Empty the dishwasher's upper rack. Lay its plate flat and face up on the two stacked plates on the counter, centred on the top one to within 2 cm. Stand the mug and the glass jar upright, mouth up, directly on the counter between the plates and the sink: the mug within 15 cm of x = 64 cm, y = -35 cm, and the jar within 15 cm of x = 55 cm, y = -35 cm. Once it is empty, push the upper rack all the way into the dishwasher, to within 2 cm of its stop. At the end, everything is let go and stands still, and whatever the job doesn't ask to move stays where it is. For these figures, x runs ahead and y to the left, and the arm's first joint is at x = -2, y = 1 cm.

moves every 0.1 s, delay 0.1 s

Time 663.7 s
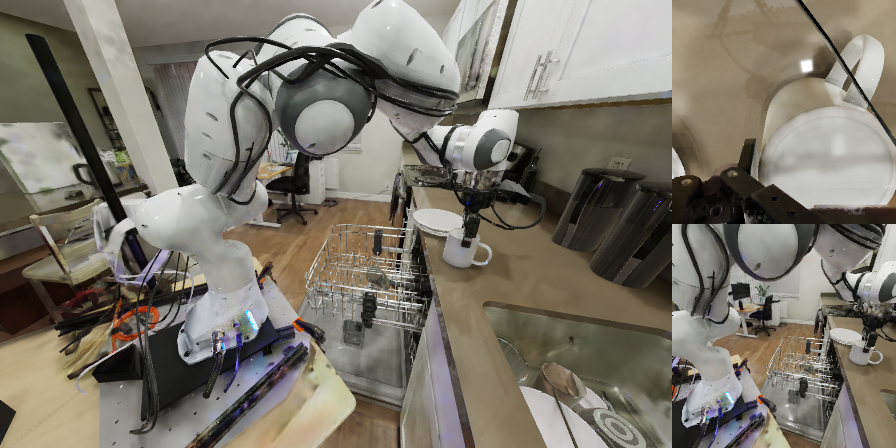C527 R597586388503600498455499411084e492489336

R482480507499500499500
R480479507497500495500
R478481506495500491500
R477486504491500485500
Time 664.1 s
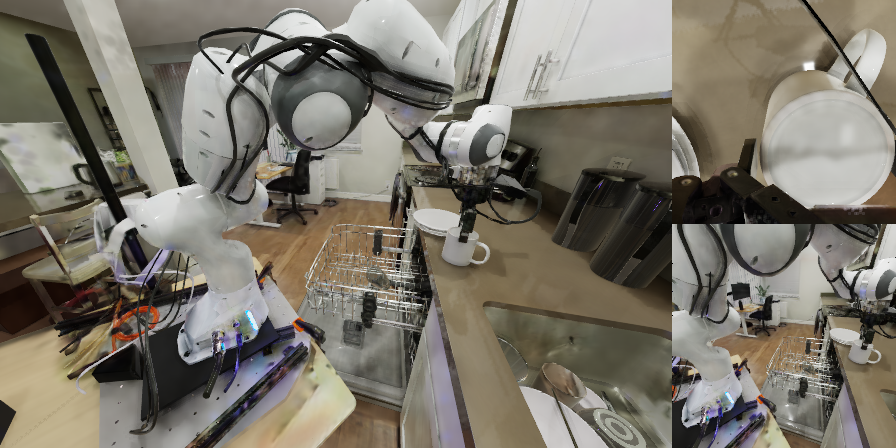C527 R596583391505600498455501411084e490487336

R477491501487500481500
R476495499485500478500
R475497498484501477500
R475498496484501477500
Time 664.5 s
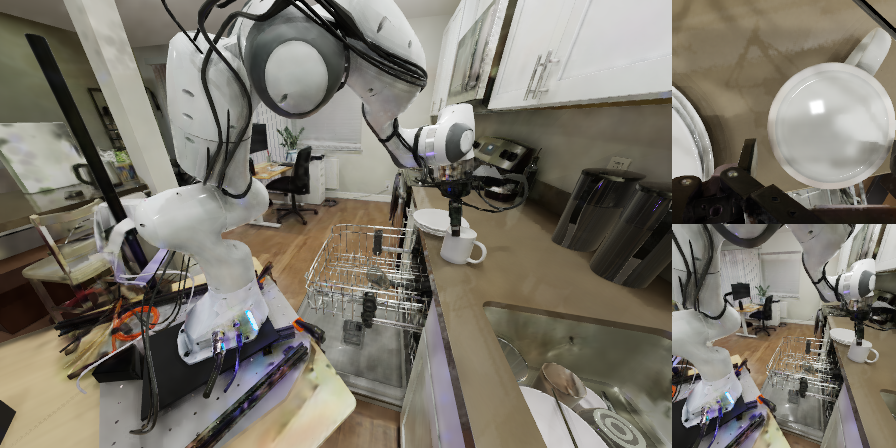C527 R593581396524597491456502410084e482479341

R477497493484502476500
R480496492484502476500
R482494494484502475500
R485495494485502475500
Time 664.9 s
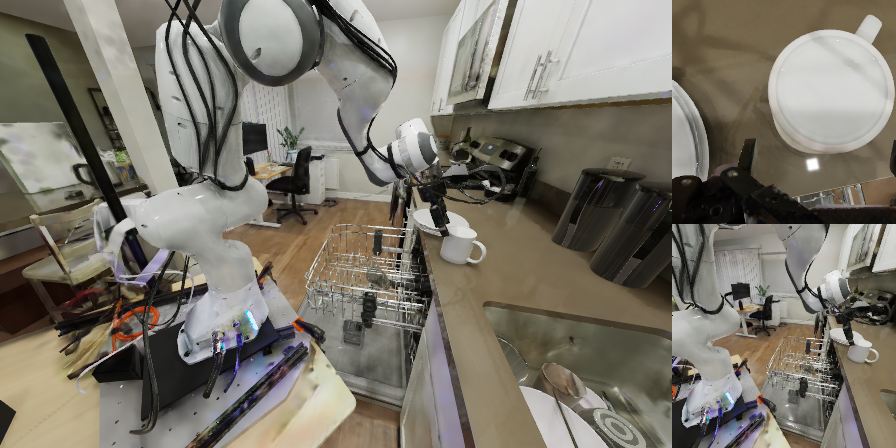C527 R588582398546586478456501410084e474473349

R488495494485501474500
R491498493486501475500
R494499490486502475500
R496499490486503474500
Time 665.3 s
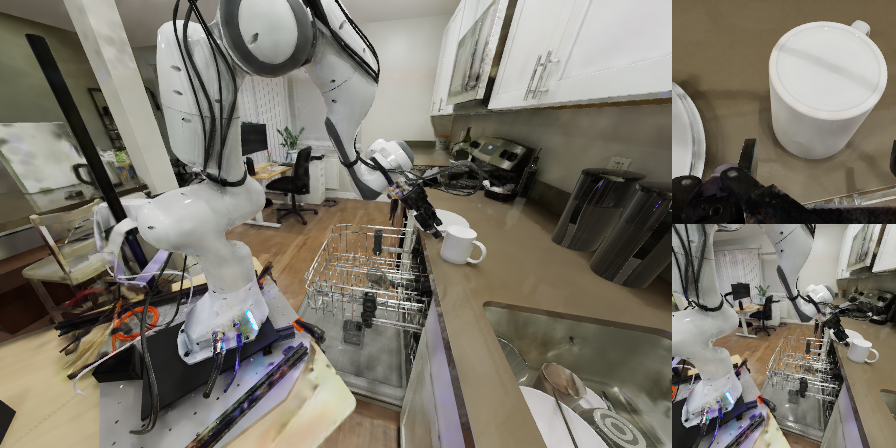C527 R585584399566568469457500410084e471471355

R498500491486503474500
R499503494487502474500
R500505496487502475500
R501507497488502476500
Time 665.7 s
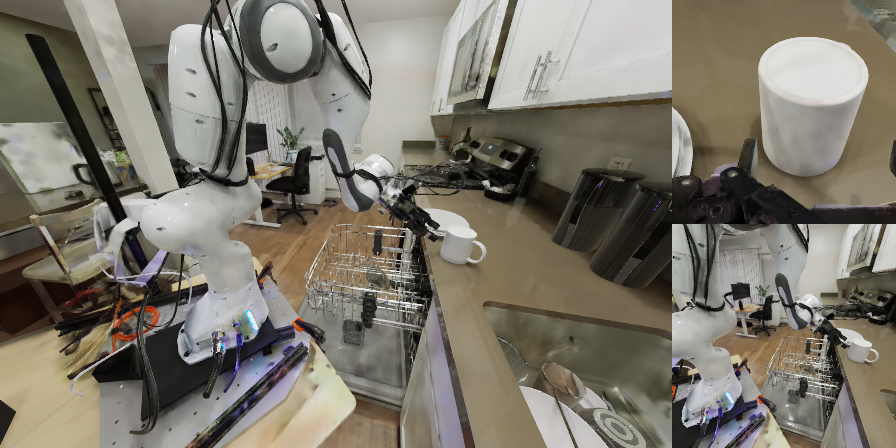C527 R584585397581544461457499410084e474473359

R501507497489502477500
R502506498492501482500
R502505497492501482500
R502503497491501481500
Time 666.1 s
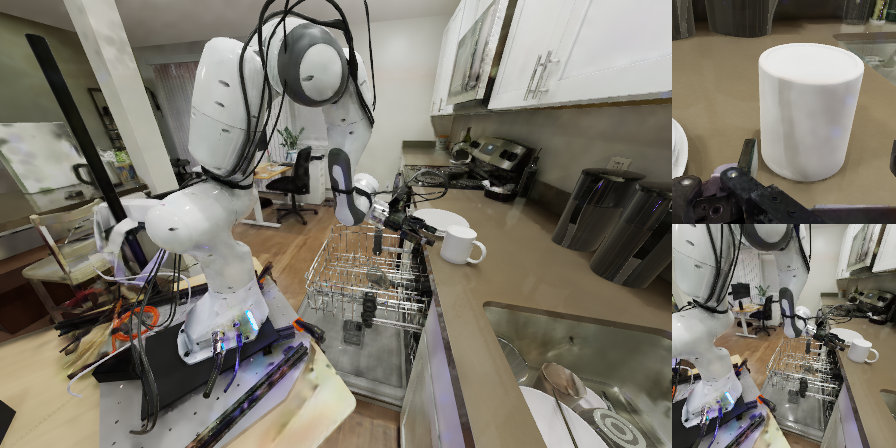C527 R584588397588522457456499410084e484479363

R502501496492502484500
R501502498494502487500
R502499498495502488500
R505495498497502491500
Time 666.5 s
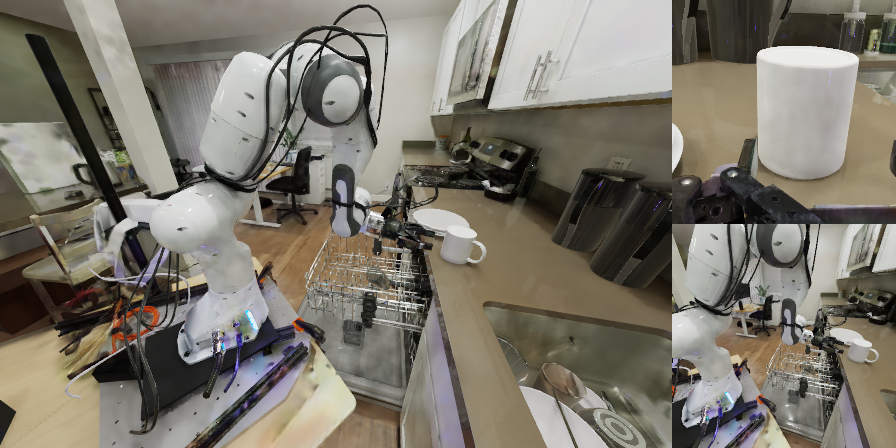C527 R583590397590507457457499410084e491485366

R505494498498502493500
R505493498499502495500
R505492497499502496500
R504493497499502497500
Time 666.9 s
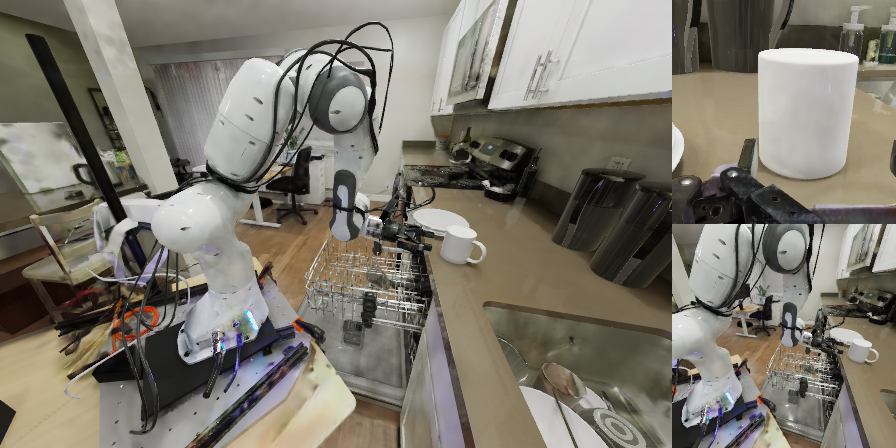C527 R583591397590503456456499410084e493488368

R504493497499502497500
R503495498
R502497499
hold
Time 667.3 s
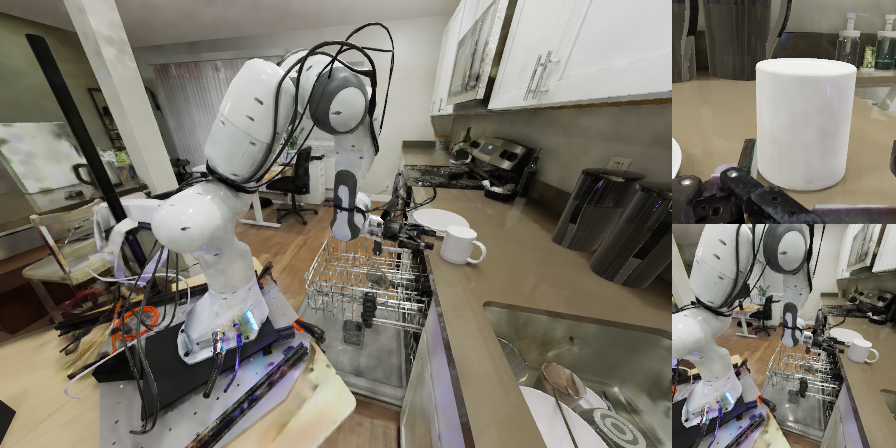C527 R584589397589500455455500411084e493488368

hold
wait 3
R502500501
R504499502
R507499504
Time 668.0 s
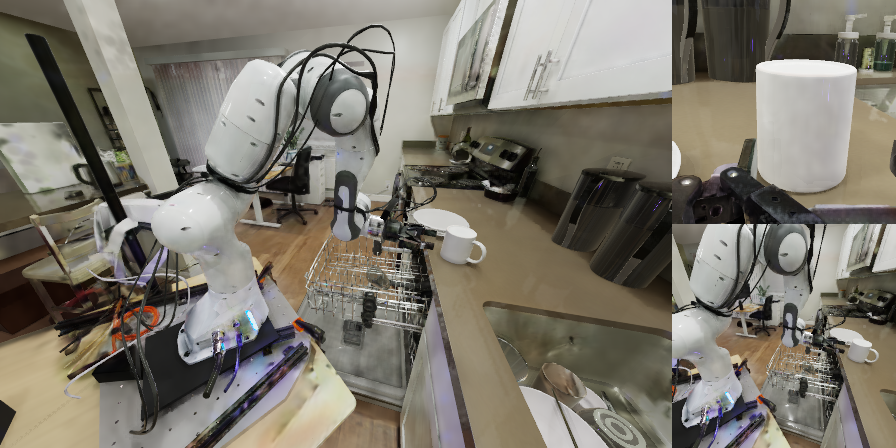C527 R584589397589500455455500411084e494489368

R509500504
R511501502
R513502499
R515502496
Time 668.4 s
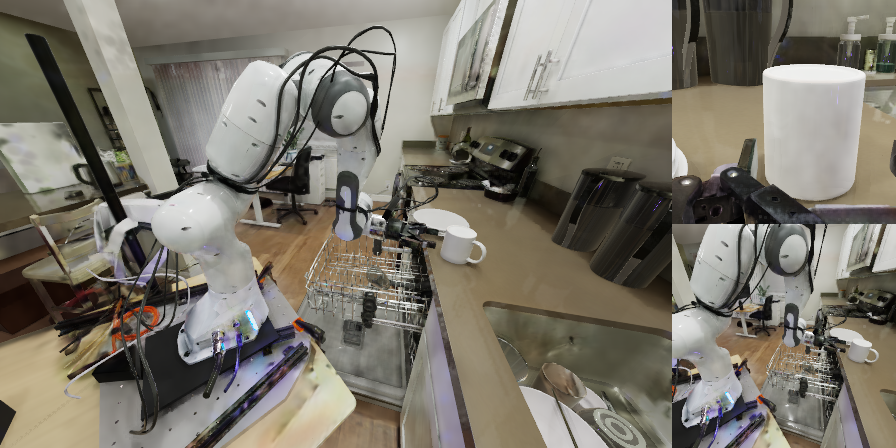C527 R586588397589499455455501411084e494489368

R516503494
R517503493
R517504493499499503500
R517504494499499504500
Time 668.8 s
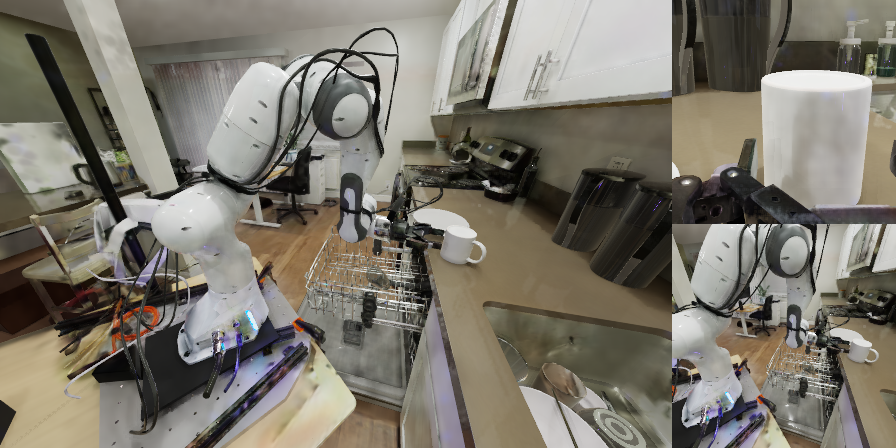C527 R590588396589497454454502411084e495490367

R517505493500499504500
R517505493500499504500
R517505493500499504500
R517505492499499504500
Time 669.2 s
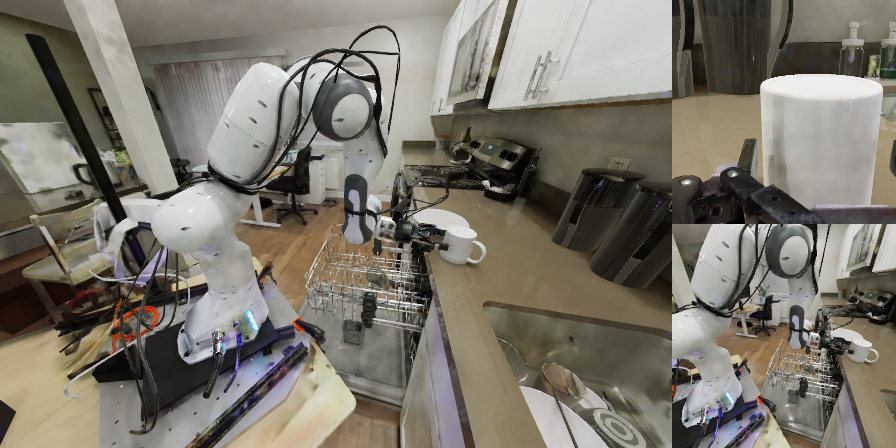C527 R594587394589497455455502411084e496491367

R516505493499499505500
R513505495499500505500
R512505496499500505500
R511505496500499504500
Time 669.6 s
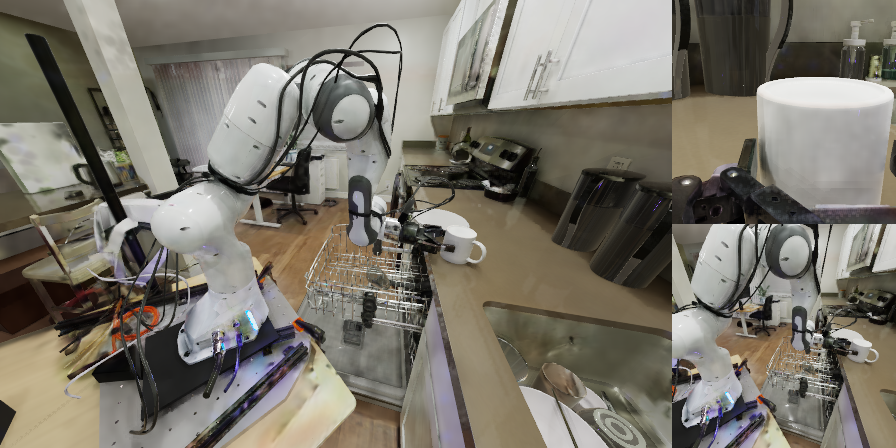C527 R598587392589497454454502411084e496491366

R512505496500499504500
R510505496500499504500
R510505496500499504500
R509505497499499504500
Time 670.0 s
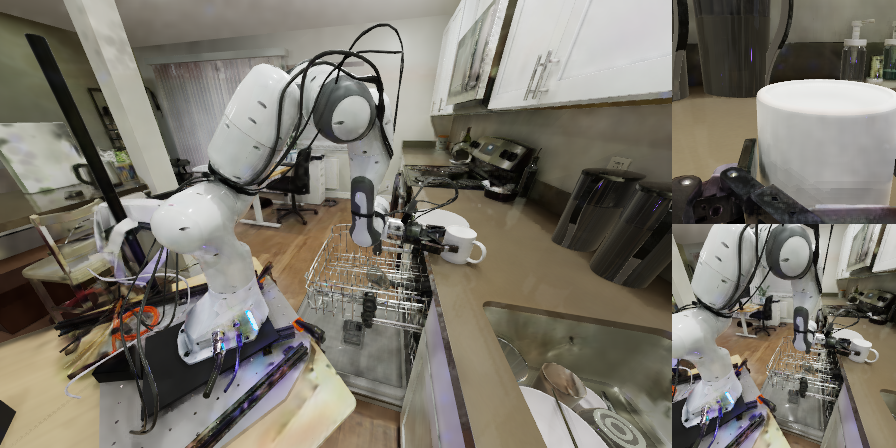C527 R600587391589497454454502411084e497492365

R508505498499499504500
R506505498499499504500
R505505499500499505500
R504505499500499505500
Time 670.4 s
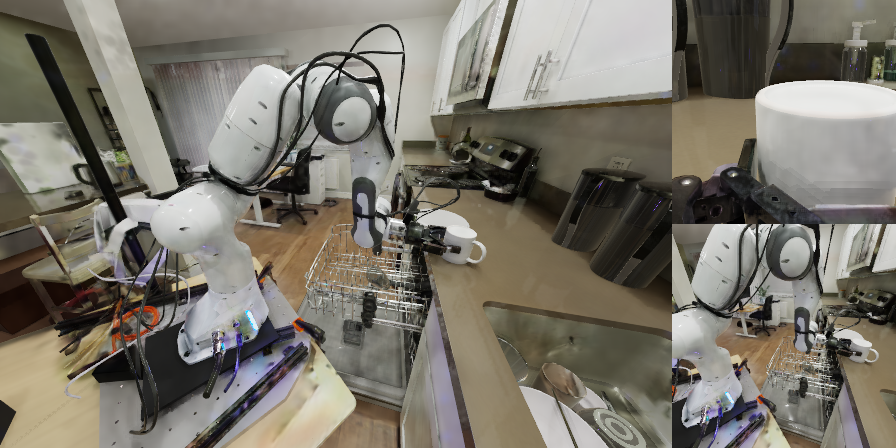C527 R601588390589497454454502411084e497492365

R504504500500499504500
R503503499499499504500
R503502499499499503500
hold
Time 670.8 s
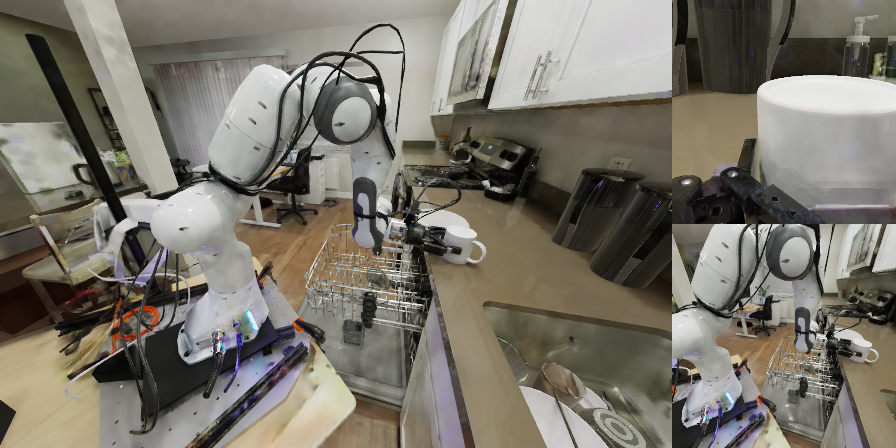C527 R602589390589498455455501411084e497492365

hold
R499499501
R499498502
R498498502
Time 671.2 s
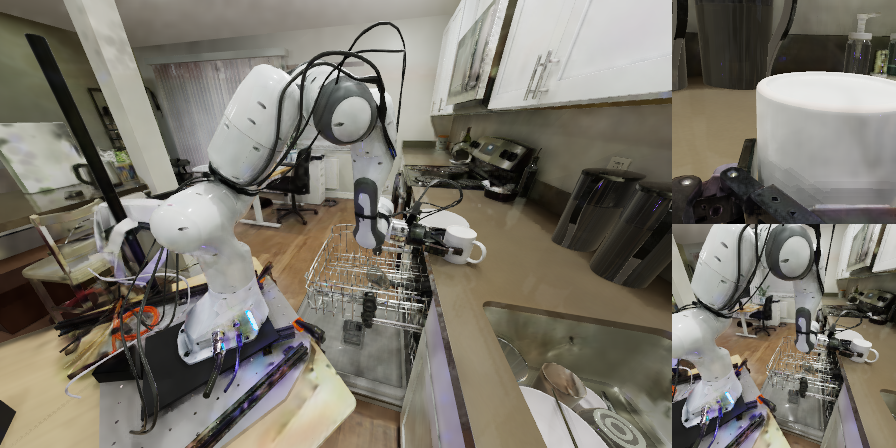C527 R602589390589500455455500411084e497492364

R499498501
R499498500
R499498500
R499498500
R499498500
R499498499500501500460
R499499499500501500460
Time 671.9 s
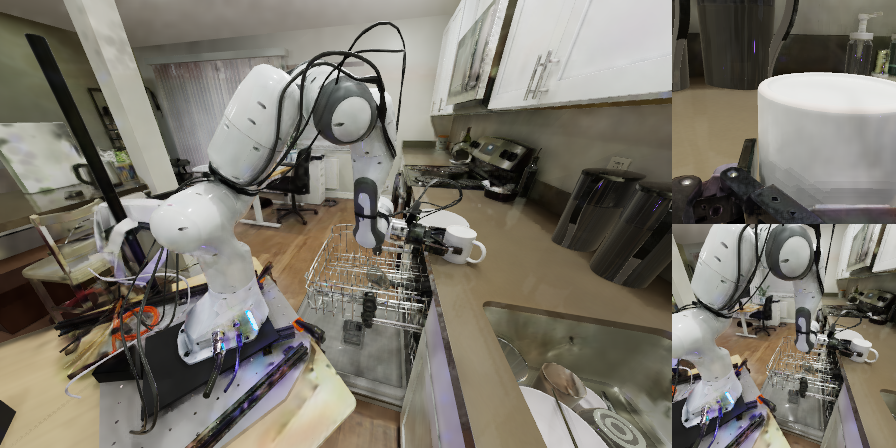C527 R602589390590500456456500410083e497492364

R499499499500501500460
R499499499500501500460
R499499499500501500460
R499499499
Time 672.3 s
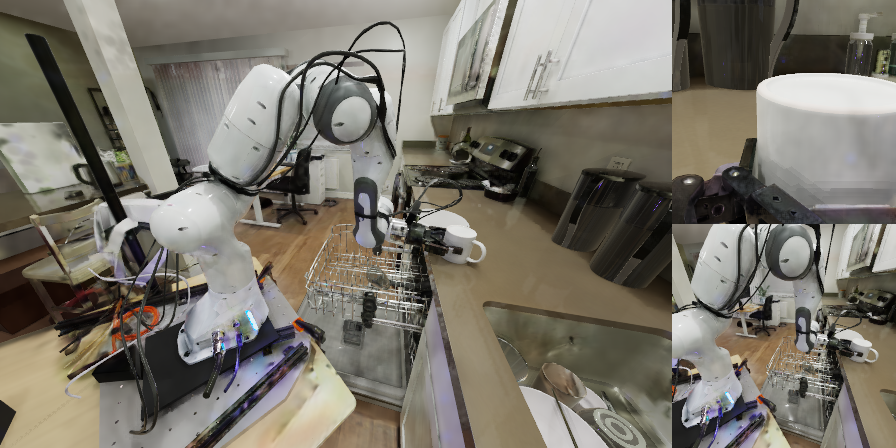C527 R602589390590500456456500410082e497492364

R499499499
R499499499
hold
hold
hold
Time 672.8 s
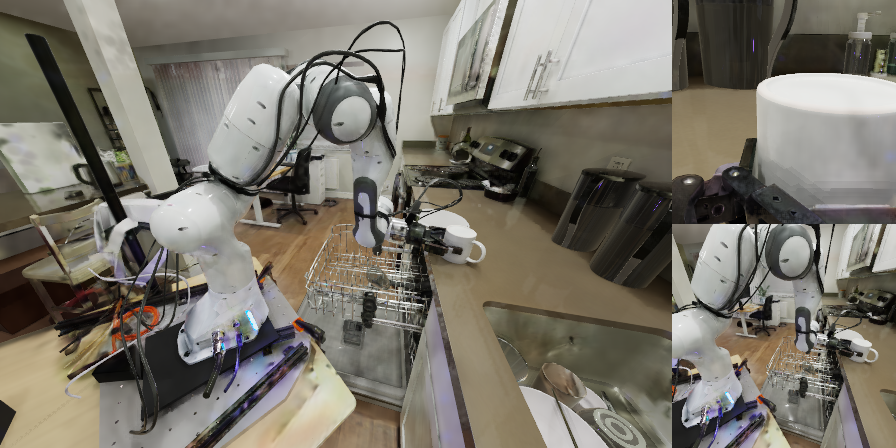C527 R602589390589500455455500411082e497492364

R500493499
R500487499
R499477496
R499469494
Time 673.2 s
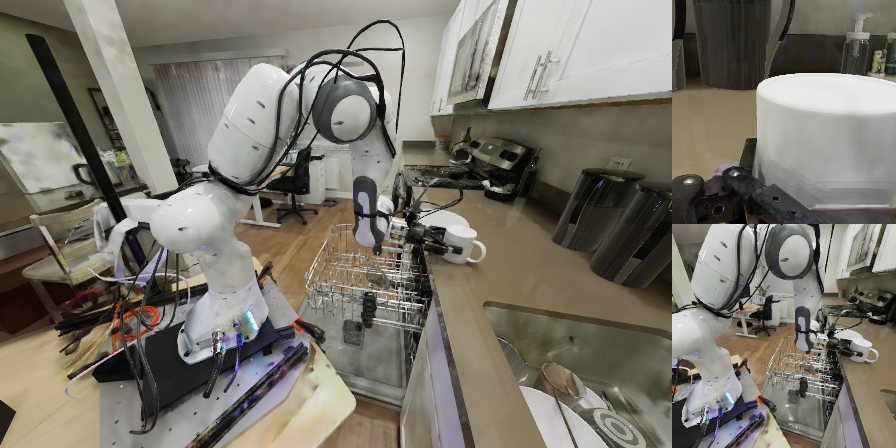C527 R602588390589500454454500411082e496491364

R498468492
R497470491
R497480494520498489490
R497488496539498479490
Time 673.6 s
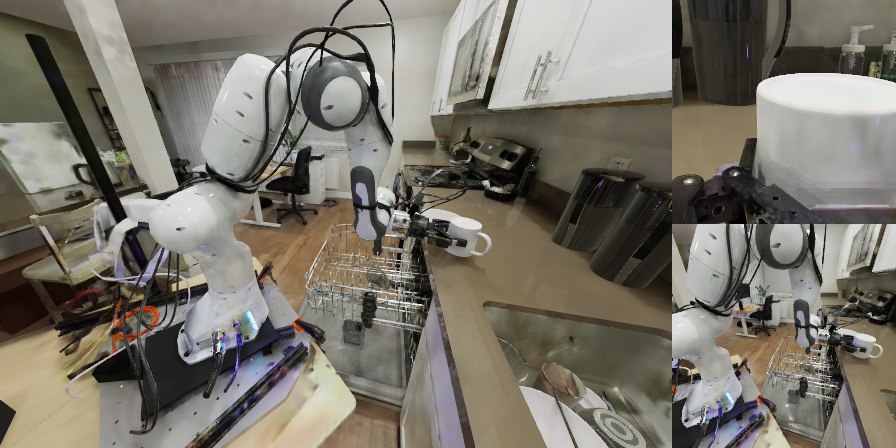C527 R602580388589500454454502411082e492487363

R497495498556498470490
R498499499564498466490
R499499500567498463490
R501498501568498462490
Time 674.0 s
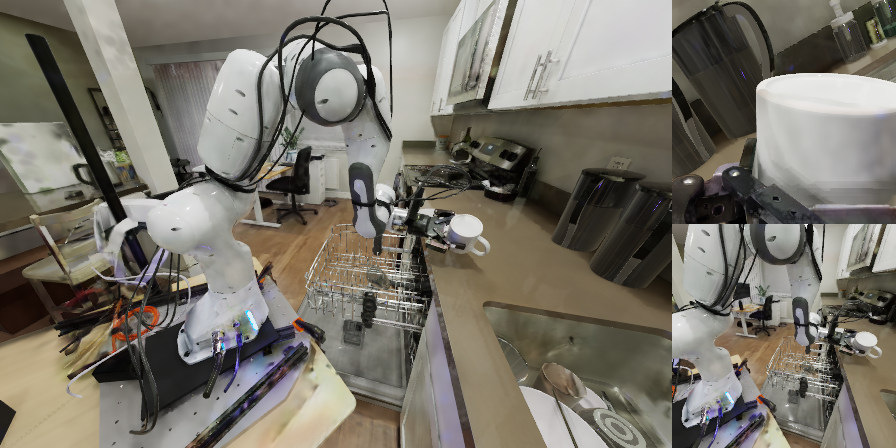C527 R601579387588501453461556427082e491485360

R502498501568499461490
R502499501568499461490
R502500501568500460490
R502501501568500460490
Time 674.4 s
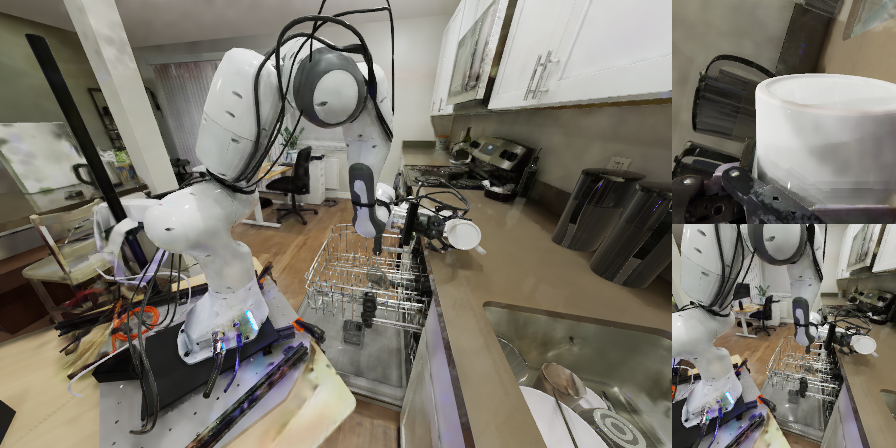C527 R601578387589503454488598484082e491485357

R502501501568500460490
R502501502569500460490
R503500501569500460490
R503500501569500460490
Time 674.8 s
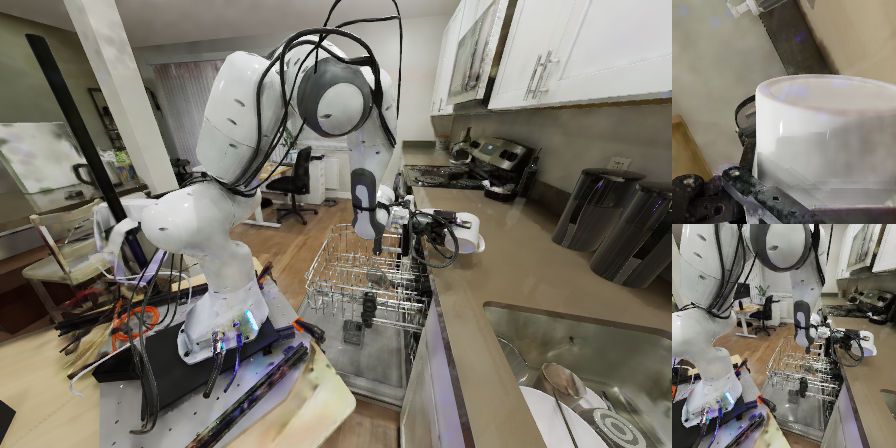C527 R601578387589503454523583550082e494488353

R502500501568500460490
R502500501568500460490
R503506500549500471490
R505512500529500482490
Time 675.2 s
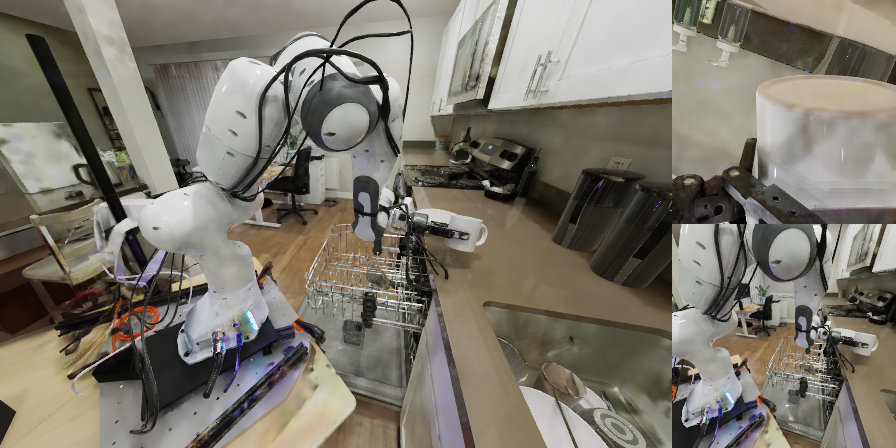C527 R601578387589502455543523587082e496491347

R506517500514500490490
R508519501508500493490
R509518501505500494490
R510517501503500494490
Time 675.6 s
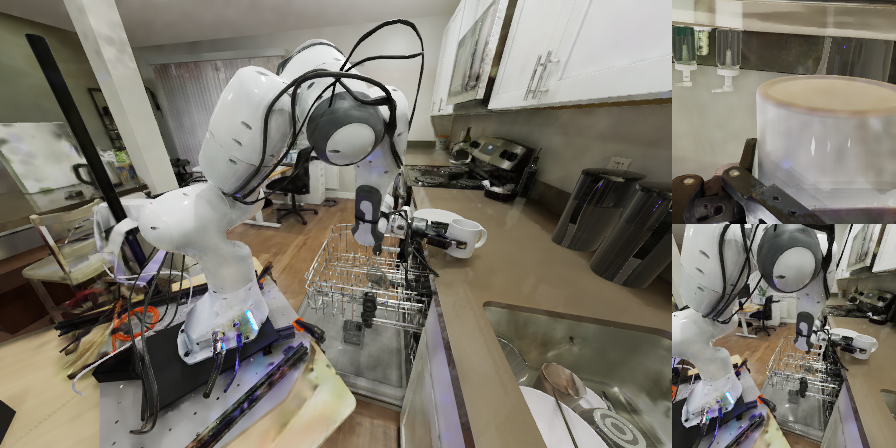C527 R601583387589504455545504589082e499495344

R509514502502500494490
R508511504501500494490
R507507505501500495490
R507504505501499495490
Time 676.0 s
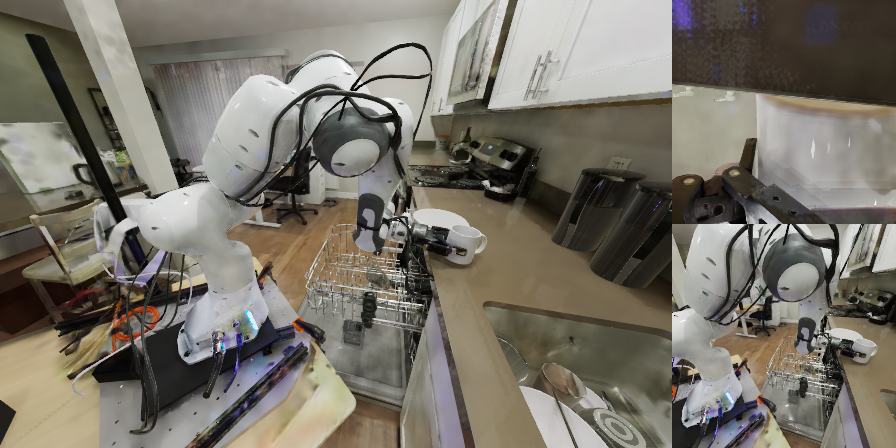C527 R602587386589504455545503589082e501498344

R507501504501499495490
R507500503501499494490
R506499503501499494490
R506499504501499495490e505505508
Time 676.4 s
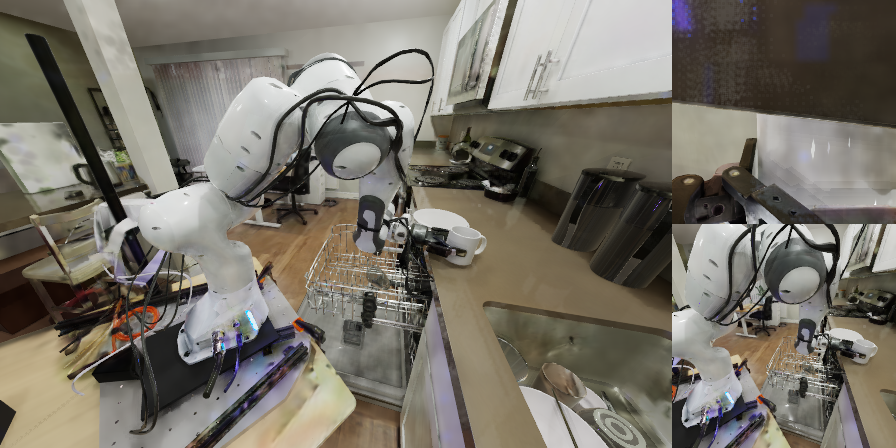C527 R602588386589504455545503589082e502499344

R506499504501499495514
R505499504501499495500
R505499504501500495500
R503501502
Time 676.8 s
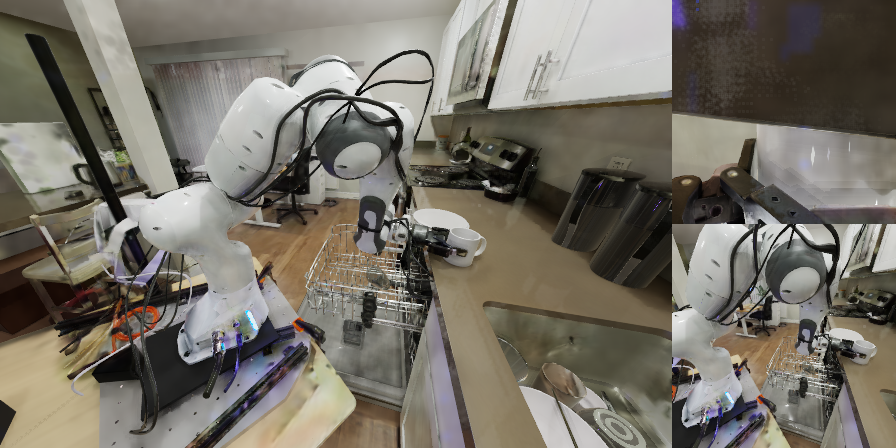C527 R603587386589501455545501589084e502500345

R501505501
R500507500
R499507499
R499506499
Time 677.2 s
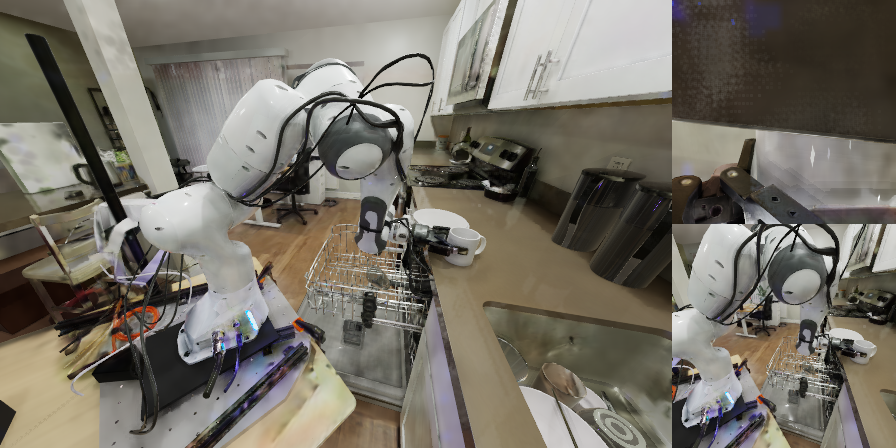C527 R604587387589499455545500589084e503500347

R499503499
hold
R495499502
R489498504
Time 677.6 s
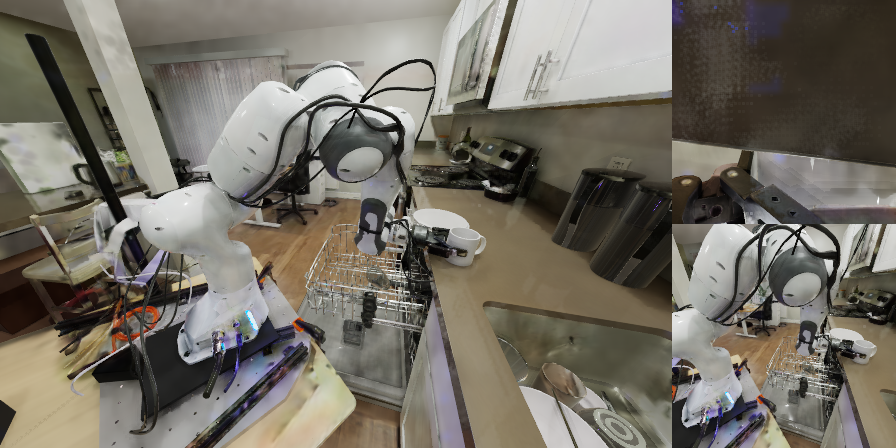C527 R604588387589500455545499589084e503501346

R482497508
R475496511
R468493514497500503500
R464490516494500504500
R460484517489500507500
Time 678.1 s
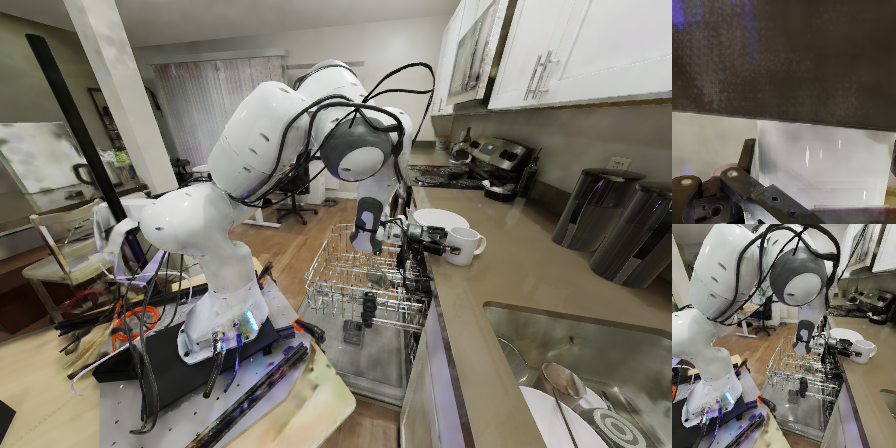C527 R599588390590500456544500590084e503501348

R458478516483501509500
R456472516478500511500
R455468516475500512500
R456468514475500512500
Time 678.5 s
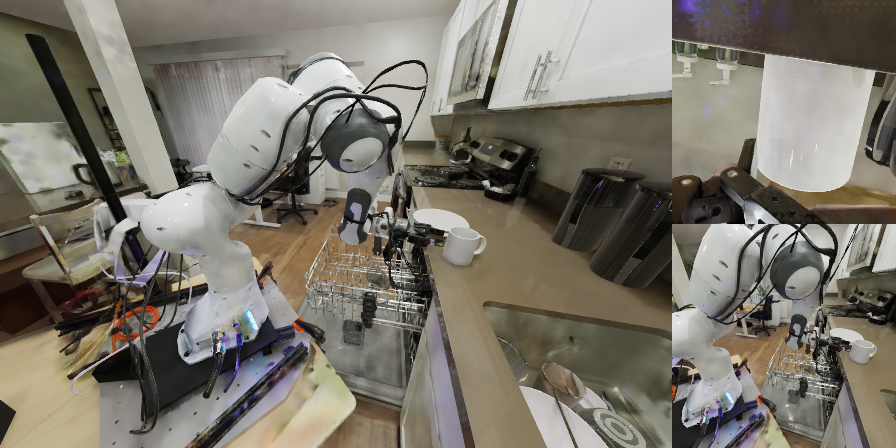C527 R589585397589501455544514589084e501497351

R460469511477500511500
R465473508479500509500
R475479503484500506500
R479483500486500506500
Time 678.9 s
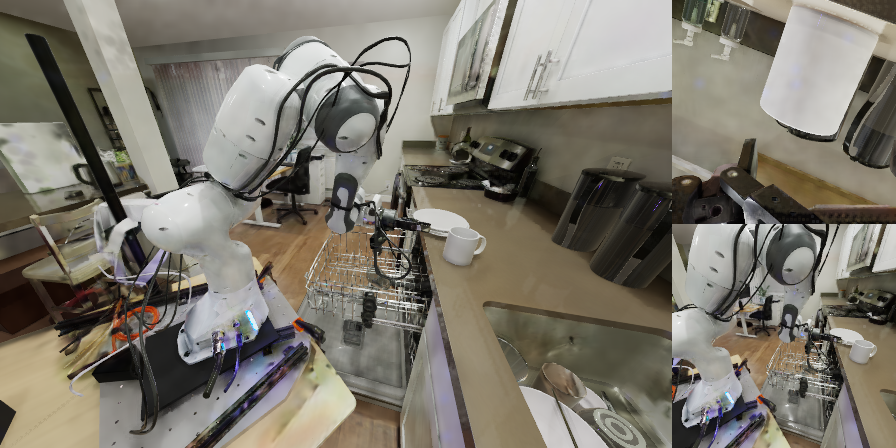C527 R579579402589501455542533585084e497491355

R481485499488500506500
R481485500488500505500
R482485500489500505500
R482486500490501504500
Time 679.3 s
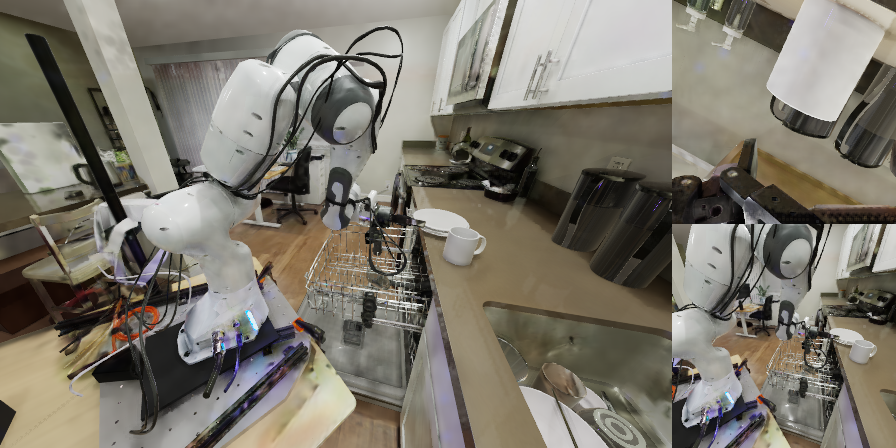C527 R576577403590501456540542582084e494488356

R484487499491501504500
R485487499491501504500
R485487499491500504500
R485488499491500503500
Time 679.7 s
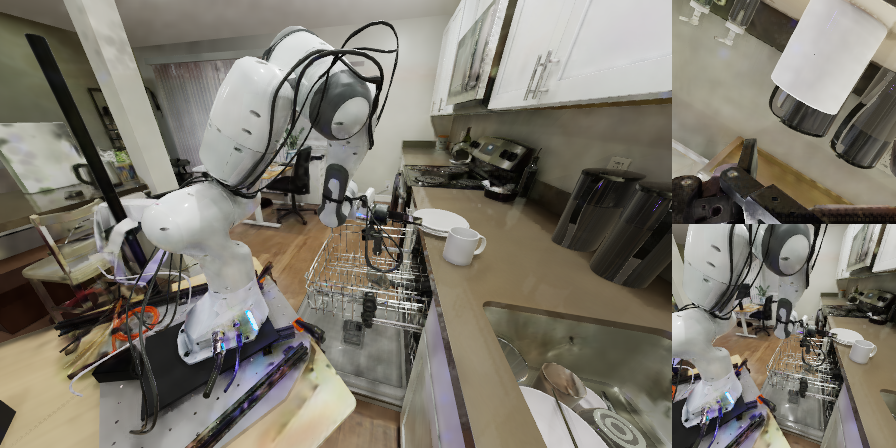C527 R574576404590501456539546580084e493487357

R487489498492500503500
R489490497493501502500
R491491496494501502500
R492491496495501501500
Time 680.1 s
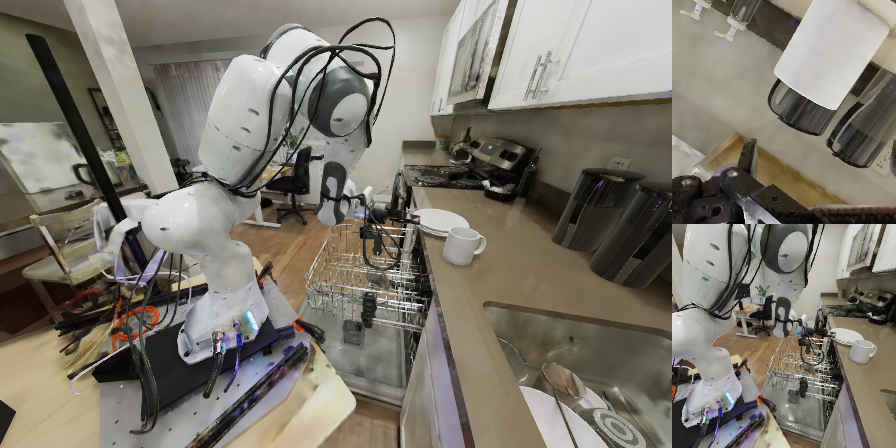C527 R572575405590501456538549578084e492486358

R492492496495501501500
R492492496495501501500
R493492497496500501500e488489505
R495493498e490490504
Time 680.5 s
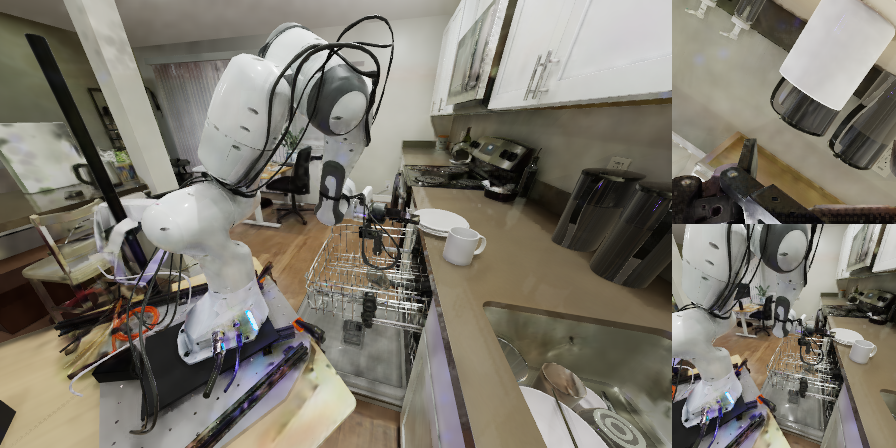C527 R571574404589501455538551577084e491485358

R497496499
hold
R501503501
R502505501
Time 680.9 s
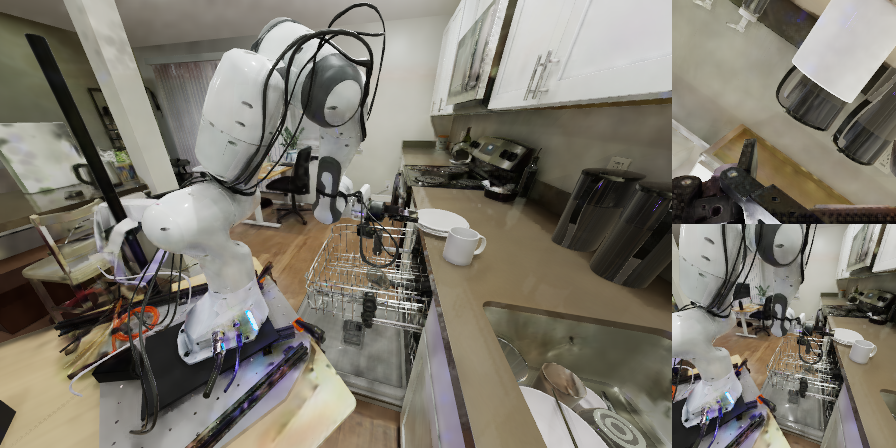C527 R570572403589498455539553575084e489483359

R503505501
R503504500
R503502500
R503502499
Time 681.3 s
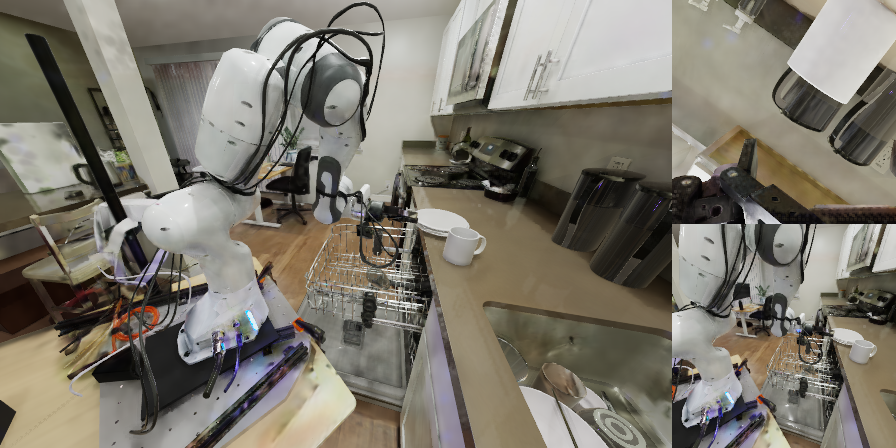C527 R570572404590500456538553576084e489483359

R503501499
R503501499
R502501499
hold
hold
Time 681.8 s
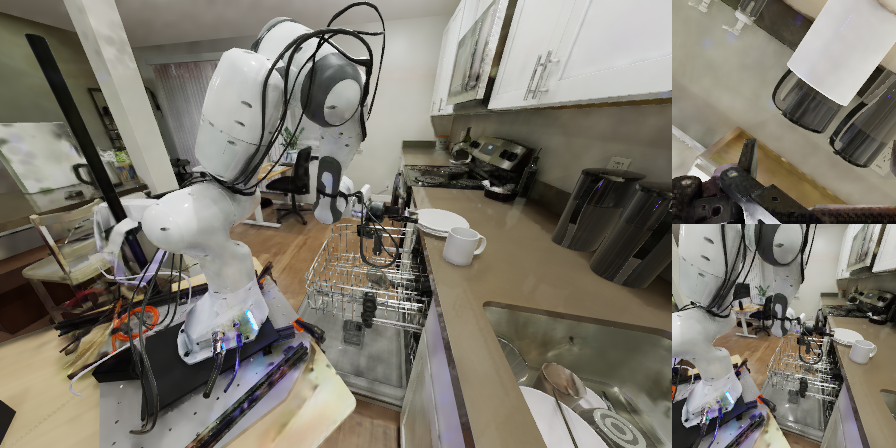C527 R570573404590500455538553576084e489483359

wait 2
R501502501500501501500e502502500
R502505501499502503500e503503501
R503509500497504506500e506506503
R504515500494507511500e509509505
R505521502492509515500e513513509
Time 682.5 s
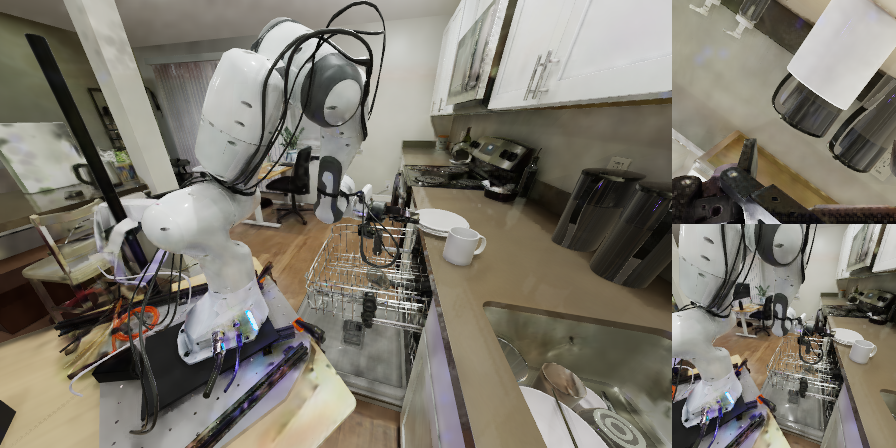C527 R571574403589502454538555574084e489483359

R505527505490511519500e516517513
R504533508489512523500e519520516
R503539510488513527500e521524519
R501545512488513531500e522527521
